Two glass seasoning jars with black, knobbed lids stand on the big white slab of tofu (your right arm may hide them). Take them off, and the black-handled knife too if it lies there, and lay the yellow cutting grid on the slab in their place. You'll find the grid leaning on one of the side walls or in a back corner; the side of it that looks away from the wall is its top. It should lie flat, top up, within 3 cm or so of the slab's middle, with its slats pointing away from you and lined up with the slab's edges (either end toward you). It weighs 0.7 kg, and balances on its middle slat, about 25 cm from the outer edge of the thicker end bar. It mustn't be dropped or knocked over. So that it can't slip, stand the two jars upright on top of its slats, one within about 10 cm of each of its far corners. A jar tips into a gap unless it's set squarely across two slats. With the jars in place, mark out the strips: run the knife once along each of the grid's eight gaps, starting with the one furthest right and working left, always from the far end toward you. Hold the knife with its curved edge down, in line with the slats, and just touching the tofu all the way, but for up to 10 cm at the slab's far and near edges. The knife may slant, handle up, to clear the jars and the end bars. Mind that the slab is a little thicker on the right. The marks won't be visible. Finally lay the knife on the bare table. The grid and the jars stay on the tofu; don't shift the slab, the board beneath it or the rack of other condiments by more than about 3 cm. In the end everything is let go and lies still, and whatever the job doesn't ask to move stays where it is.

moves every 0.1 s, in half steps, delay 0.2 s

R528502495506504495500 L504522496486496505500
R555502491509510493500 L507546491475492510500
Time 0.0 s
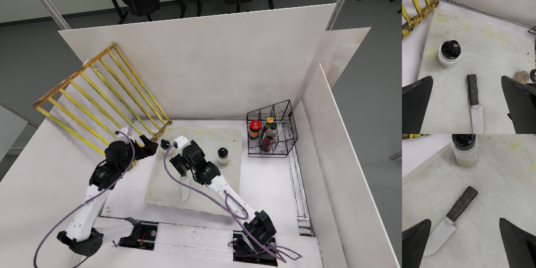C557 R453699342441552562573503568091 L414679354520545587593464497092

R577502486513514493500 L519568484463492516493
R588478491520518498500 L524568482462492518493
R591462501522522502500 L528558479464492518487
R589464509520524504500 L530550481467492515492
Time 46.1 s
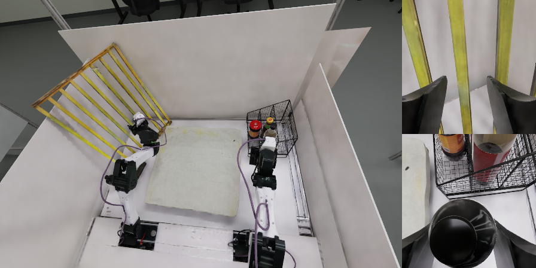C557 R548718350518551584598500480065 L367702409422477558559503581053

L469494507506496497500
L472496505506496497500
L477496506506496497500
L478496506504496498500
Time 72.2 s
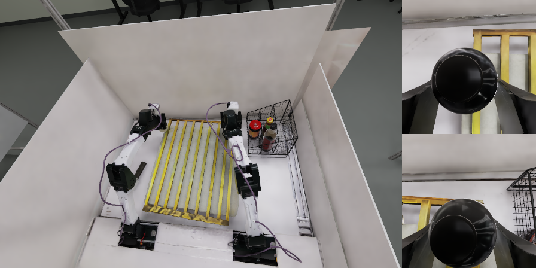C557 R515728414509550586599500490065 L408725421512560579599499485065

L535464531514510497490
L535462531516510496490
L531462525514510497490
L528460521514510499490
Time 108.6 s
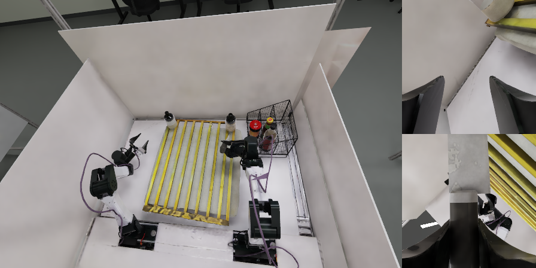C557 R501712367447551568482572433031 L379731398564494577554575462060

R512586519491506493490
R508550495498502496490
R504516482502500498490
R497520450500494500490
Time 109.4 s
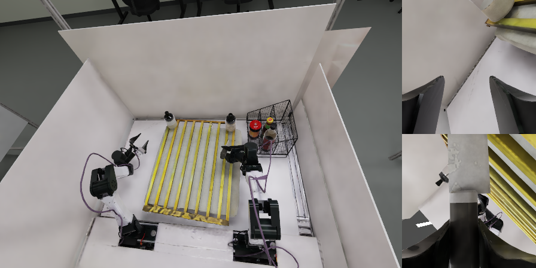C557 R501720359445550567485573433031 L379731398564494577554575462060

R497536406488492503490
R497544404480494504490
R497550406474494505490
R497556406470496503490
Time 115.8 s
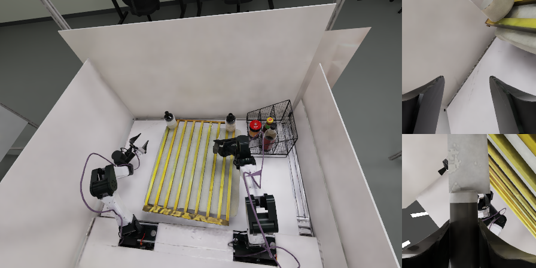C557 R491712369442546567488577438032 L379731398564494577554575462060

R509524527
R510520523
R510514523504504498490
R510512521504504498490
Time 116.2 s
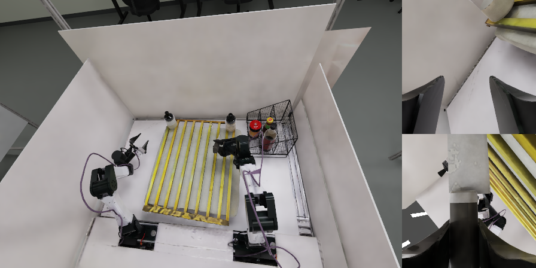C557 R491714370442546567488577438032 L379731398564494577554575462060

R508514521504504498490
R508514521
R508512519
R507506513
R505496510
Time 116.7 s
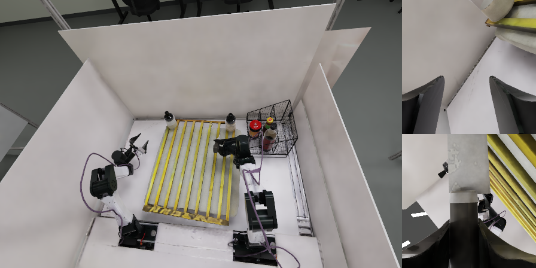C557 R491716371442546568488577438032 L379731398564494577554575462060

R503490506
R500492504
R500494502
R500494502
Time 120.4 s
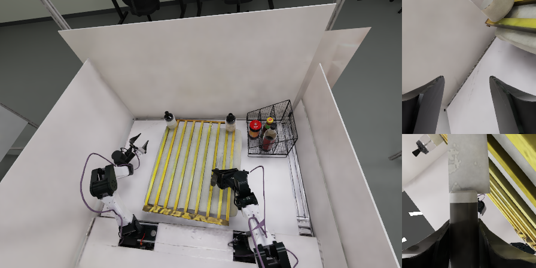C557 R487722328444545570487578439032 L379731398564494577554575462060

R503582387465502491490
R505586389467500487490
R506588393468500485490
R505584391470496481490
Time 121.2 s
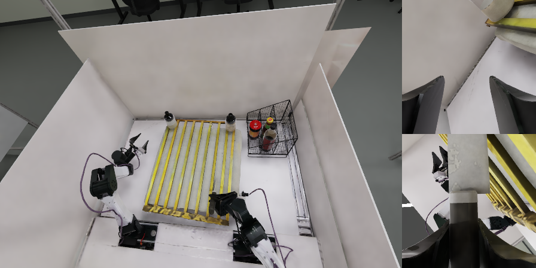C557 R483722297438546564495579439032 L379731398564494577554575462060

R516542418485486473490
R511524429484486475490
R507510443484488477490
R500472460478488480490
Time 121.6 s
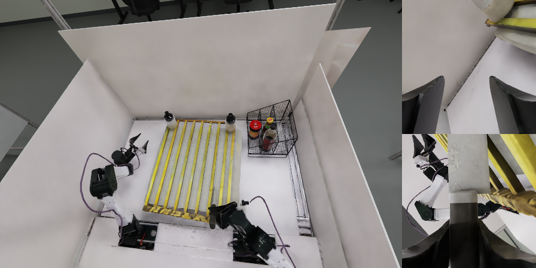C557 R482723283434551555509578438032 L379731398564494577554575462060

R489440465474484484490
R488416481472482481490
R489408489474480478490
R486420523489486491490
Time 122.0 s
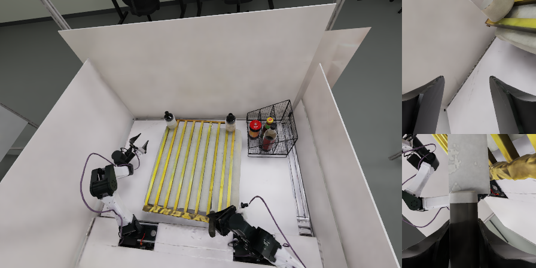C557 R480711278433558546518574435032 L379731398564494577554575462060

R483434548506490503490
R492484563509494505490
R499508572508498503490
R499516572506498503490
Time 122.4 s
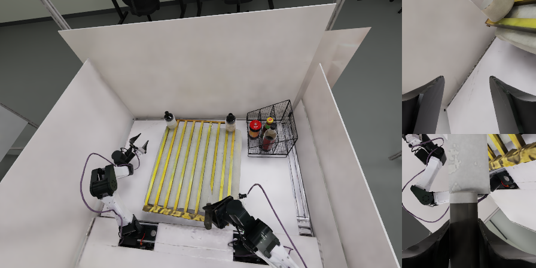C557 R480697285434559547518573434032 L379731398564494577554575462060

R495524577504498504490
R494528579502498504490
R494532581500500504490
R492528585500502504490
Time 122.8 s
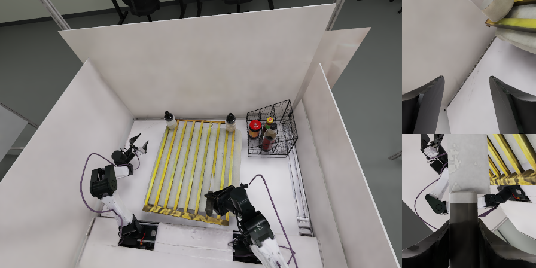C557 R481697298436555553514576437032 L379731398564494577554575462060

R488520586505502506490
R486510586507502507490
R485504590507504511490
R483498592507506513490
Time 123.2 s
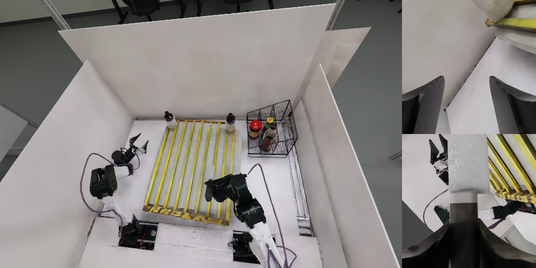C557 R481700312438556555511576436032 L379731398564494577554575462060

R483492592508506515490
R481488594508508515490
R483484598510508515490
R483484596509510513490
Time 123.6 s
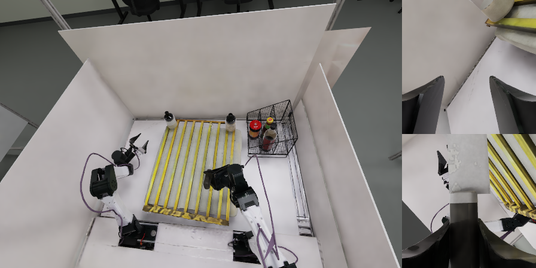C557 R479702326438553558506577436032 L379731398564494577554575462060

R486490600509510513490
R488492600509512511490
R492494601509512511490
R496494603509512511490
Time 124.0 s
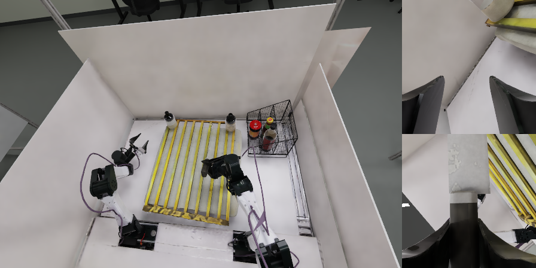C557 R476702339438549562501579439032 L379731398564494577554575462060

R498494605511512511490
R500494600511510511490
R504504598509510511490
R507510596507508509490
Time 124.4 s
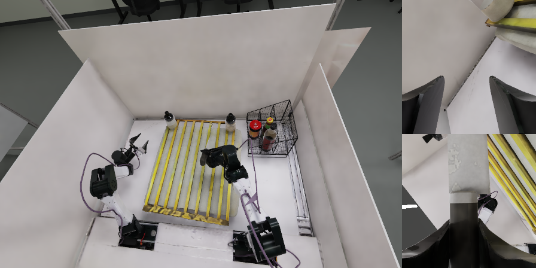C557 R475703354440545566496581441032 L379731398564494577554575462060

R508512586505506510490
R511522575505506508490
R510526557503506506490
R506528546501504506490
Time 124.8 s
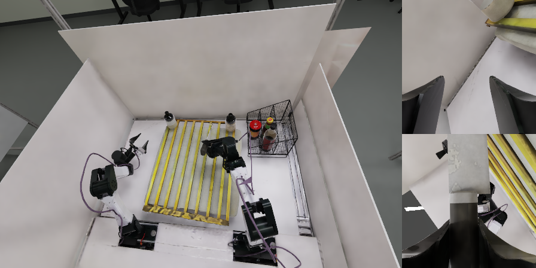C557 R477706368442542570492582443032 L379731398564494577554575462060

R505518532
R504518524
R506518516
R503522514500502504490
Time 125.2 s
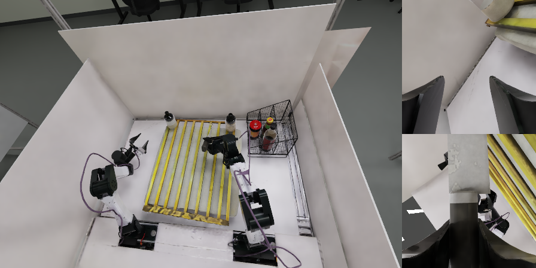C557 R478710373443542570491582443032 L379731398564494577554575462060

R503528512
R503532508
R505536508494502503490
R505538506494502503490
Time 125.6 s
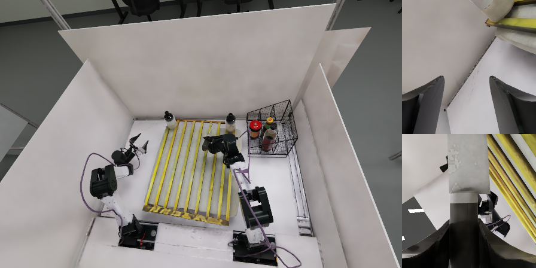C557 R478711375443541571490583445032 L379731398564494577554575462060

R507540505492502503490
R506536503494502503490
R506532501494502503490
R504528500494502503490
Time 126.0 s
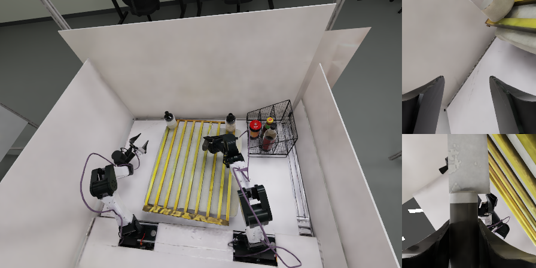C557 R478713376443541572490583445032 L379731398564494577554575462060

R504528498494502503490
R504530498492502501490
R504530496492502501490
R504528496492502501490
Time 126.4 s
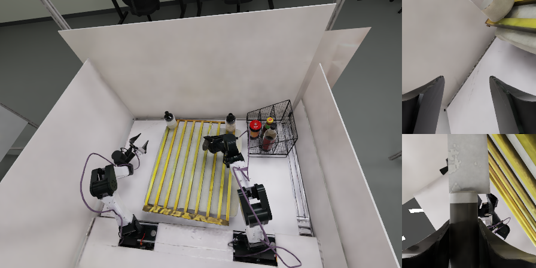C557 R478713376443540572489583446032 L379731398564494577554575462060

R504520496
R502506498
hold
R500494500
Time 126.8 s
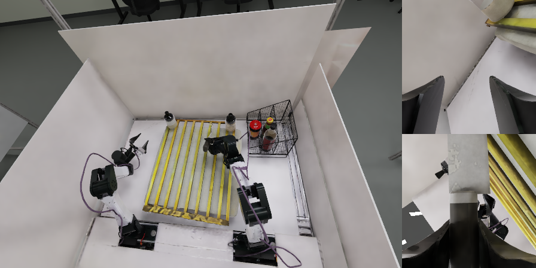C557 R478717376444543571488581442032 L379731398564494577554575462060

R500496500
R500496500
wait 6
R500520500502500502490
R502542500504498502490
R504572496496500502490
R503596494486500501490
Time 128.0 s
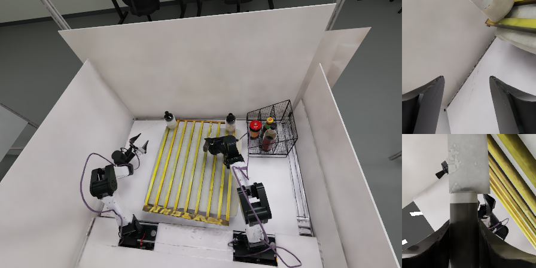C557 R478718375443541572488582444032 L379731398564494577554575462060

R501582492486500501490
R498534478492502501490
R496512460494504501490
R491516433488504499490
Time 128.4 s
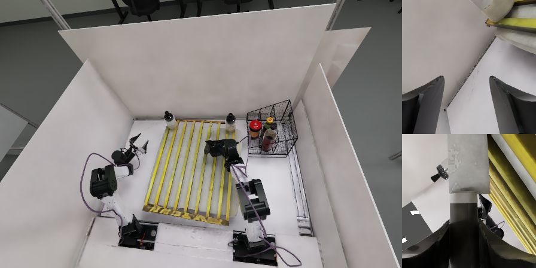C557 R479724375443539572487583445032 L379731398564494577554575462060

R489522411484506500490
R483528403482504498490
R480532399482502498490
R482534399482502500490
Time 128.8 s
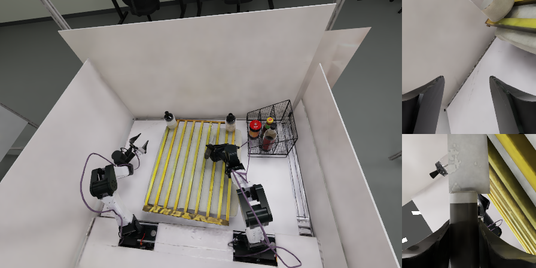C557 R479724365445539574486583446032 L379731398564494577554575462060

R484536399480502500490
R484536397480500500490
R484538397480500498490
R486540397482500498490
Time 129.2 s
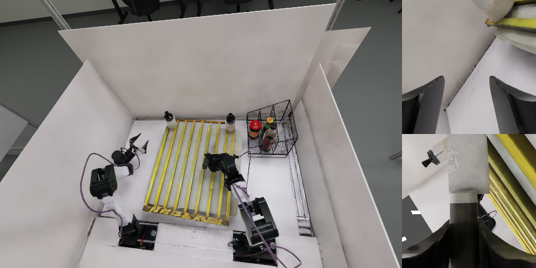C557 R476724352446539574486583446032 L379731398564494577554575462060

R488548397480502496490
R492554398477502492490
R494560400475502490490
R498566398475500486490
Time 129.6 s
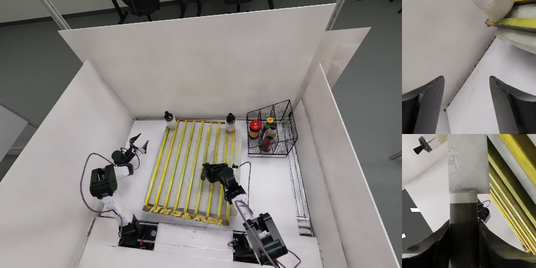C557 R474724337445539574486583446031 L379731398564494577554575462060

R500572398476498482490
R502578399476498480490
R502578397480498478490
R504578395482496478490
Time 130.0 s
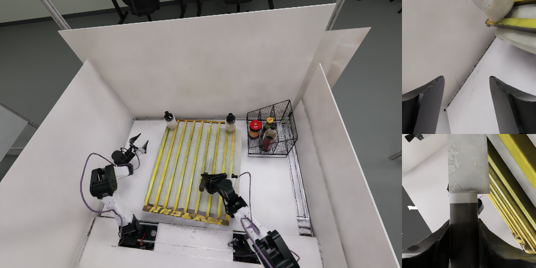C557 R472725324444539573488584447031 L379731398564494577554575462060

R506578399482496478490
R508578399484494475490
R510578401487494473490
R511578406487494471490
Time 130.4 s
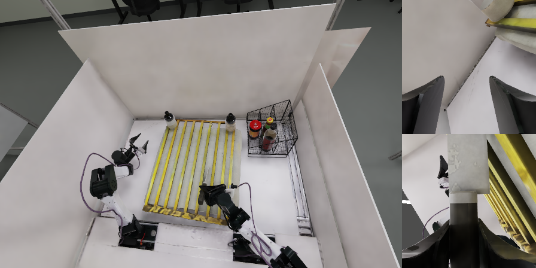C557 R470726310442538572493586449031 L379731398564494577554575462060

R515578406491492469490
R517576410495492466490
R520574418497494466490
R519560430501496468490
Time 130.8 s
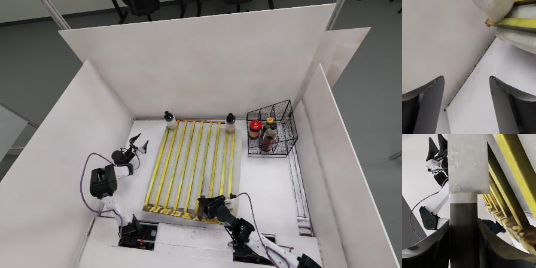C557 R468727294437537568500588452031 L379731398564494577554575462060

R519542444505502471490
R513494473513514485490
R507448493518522500490
R492410499529520507490
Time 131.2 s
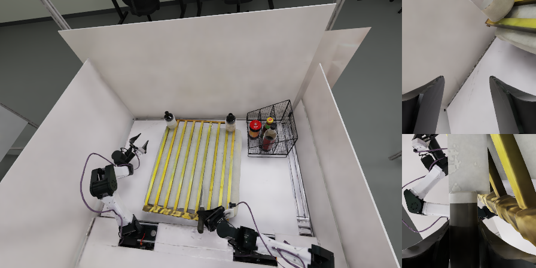C557 R467729281434537565508590457031 L379731398564494577554575462060

R477376492538514514490
R479414488528502501490
R491460493515494487490
R499450526508494497490
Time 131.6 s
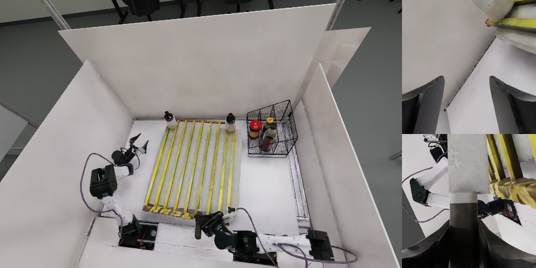C557 R464718277433526569504595468031 L379731398564494577554575462060

R497426549503492514490
R496428567504494516490
R490438567503492514490
R483454554505486508490
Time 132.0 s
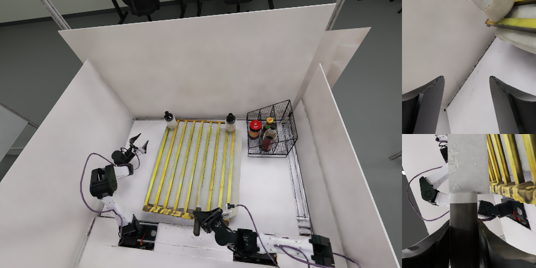C557 R467713286436524573499595469032 L379731398564494577554575462060

R479462556504486504490
R480460560504486504490
R482452566505490508490
R481448570505490510490
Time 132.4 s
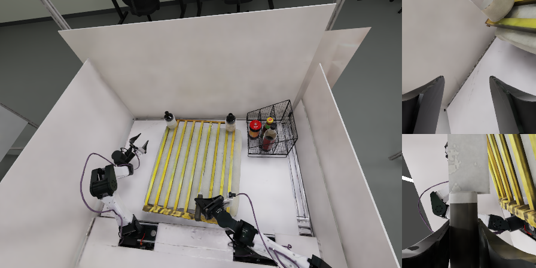C557 R468713299438526574499594466032 L379731398564494577554575462060

R477448573505490510490
R475450575505490508490
R472450579505492508490
R472446581505492510490
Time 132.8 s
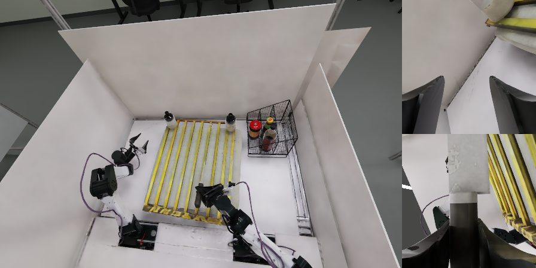C557 R468714313441531574499592461032 L379731398564494577554575462060

R472448581505494510490
R472452585503494510490
R472454587503496510490
R472456587501496510490
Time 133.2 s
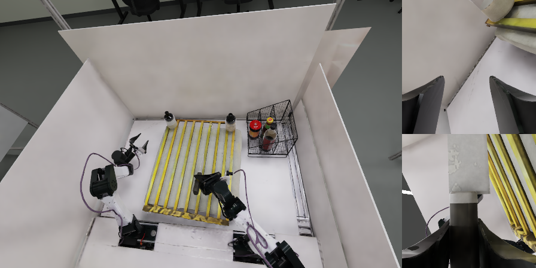C557 R466712326441532574497591458032 L379731398564494577554575462060

R476466589495498511490
R478478589489498509490
R480486584485498508490
R484498580480498504490
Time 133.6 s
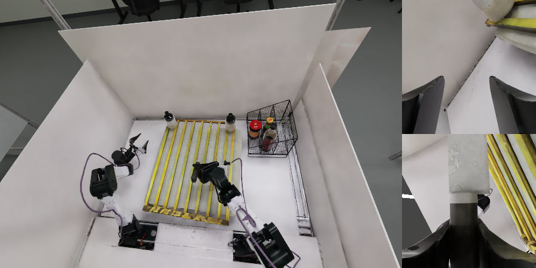C557 R464711340441534574495589454032 L379731398564494577554575462060

R487510574476498500490
R489504577478498502490
R494496583484500504490
R494488585488500505490
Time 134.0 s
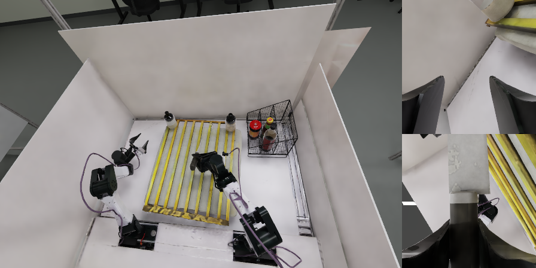C557 R463712353442540571493585447032 L379731398564494577554575462060

R498488585492500505490
R500492578496500504490
R500496566
R501500554498498504490
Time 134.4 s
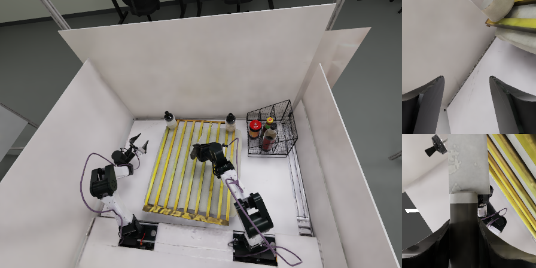C557 R464711367444541572490583445032 L379731398564494577554575462060

R498494538
R495498529
R492500521500498502490
R492502517
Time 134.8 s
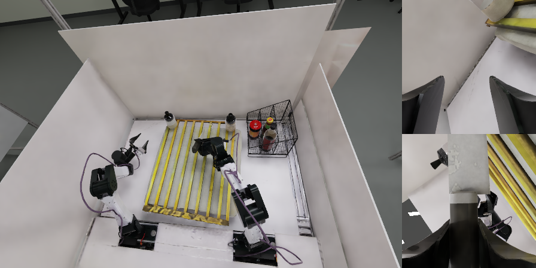C557 R465714374444542572489582444032 L379731398564494577554575462060

R492502519
R494498519
R494496521
R496494522504498504490
